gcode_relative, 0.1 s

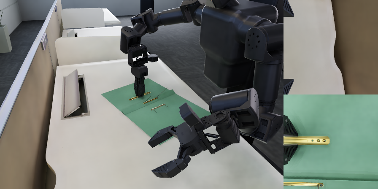R 336 -202 15, 1 0 -100, -31 95 0, 16. L 488 354 124, 80 -20 -56, -25 -97 -3, 108. Camera 639 757 609, -27 -82 -51, -95 31 0

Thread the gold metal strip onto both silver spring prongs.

T1 G91 G1 X-1.9 Y0.3 Z13.7 A0.0 B0.0 C0.0 S9.6
